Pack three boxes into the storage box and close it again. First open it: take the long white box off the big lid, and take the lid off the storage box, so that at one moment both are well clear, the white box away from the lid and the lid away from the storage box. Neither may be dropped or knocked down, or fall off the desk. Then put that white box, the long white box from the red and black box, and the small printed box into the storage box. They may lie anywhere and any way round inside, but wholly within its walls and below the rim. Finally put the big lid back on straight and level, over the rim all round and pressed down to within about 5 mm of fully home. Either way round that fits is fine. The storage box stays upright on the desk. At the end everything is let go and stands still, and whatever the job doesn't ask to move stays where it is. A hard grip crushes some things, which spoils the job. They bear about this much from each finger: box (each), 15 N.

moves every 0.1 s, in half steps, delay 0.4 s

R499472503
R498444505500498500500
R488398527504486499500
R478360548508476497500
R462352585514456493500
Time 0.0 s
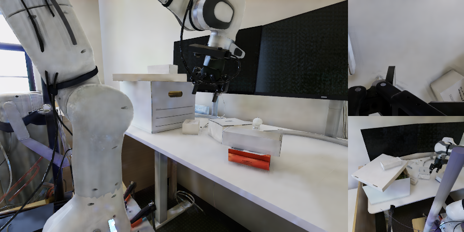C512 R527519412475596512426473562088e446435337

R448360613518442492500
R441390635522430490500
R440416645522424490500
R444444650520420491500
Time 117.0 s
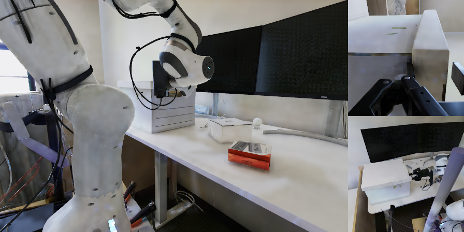C512 R475504458441515580494401514048e437437333

R497506497
R497506497
R497506497
R497506497
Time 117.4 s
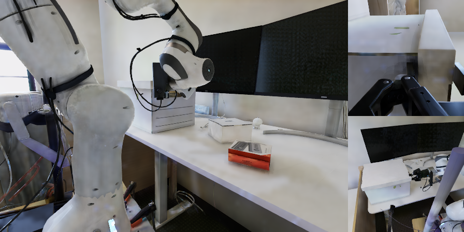C512 R476505458441515580495401514048e438437333

R497506497
R496506495
R496506495
R496506495
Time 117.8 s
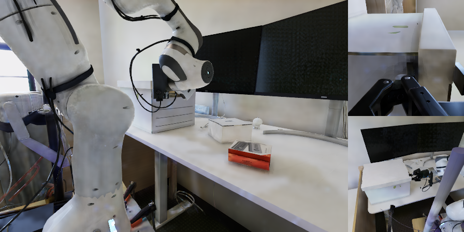C512 R476505458443512581495401511048e438437333

R507502483497500499507
R517498471497500499507
R531484455497498499515
R544466445499498498510
R555446432499498498521
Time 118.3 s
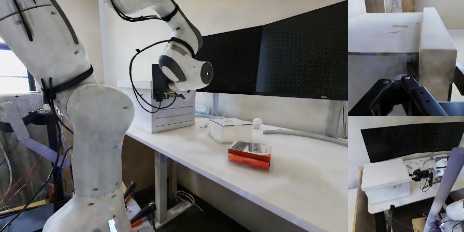C512 R476505458443512581495401511050e438437333

R560428429498500501513
R558422434496500501520
R554424441496498499510
R536442462496498499508
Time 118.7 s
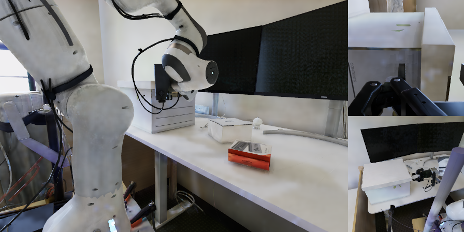C512 R481505451443512581494401511068e436438331

R523460481494498500500
R511476494494496502500
R508482499494496502500
R509482501494496502500
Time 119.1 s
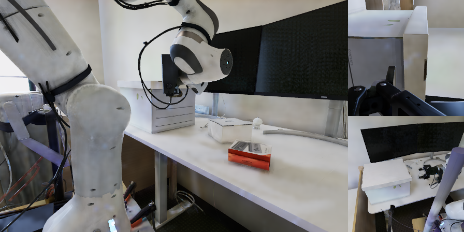C512 R488497441444512582494401510088e433439328

R511484501494496502500
R511486501
R509490501
R507498502
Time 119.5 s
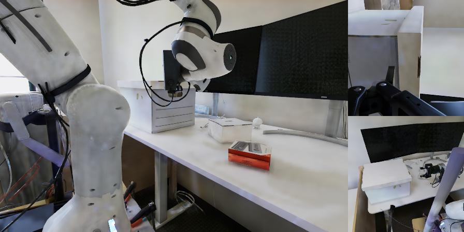C512 R488495440444512582494401510088e432439327

R505502502
R501504504
R501504502
hold
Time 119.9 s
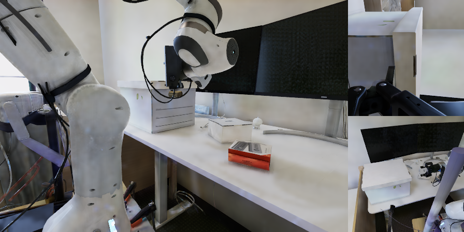C512 R489493440443513581494401512088e433439328

hold
hold
hold
hold
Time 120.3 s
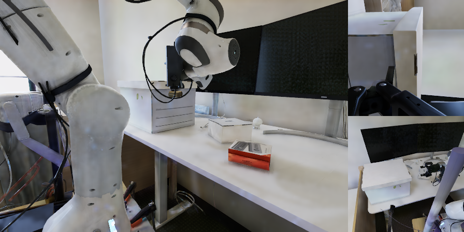C512 R490494440442513581495401513088e434439328

hold
hold
hold
hold
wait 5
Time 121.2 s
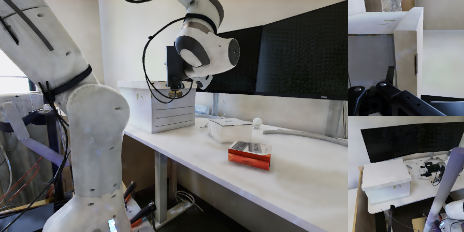C512 R490494440442513581495401512088e434439329

done
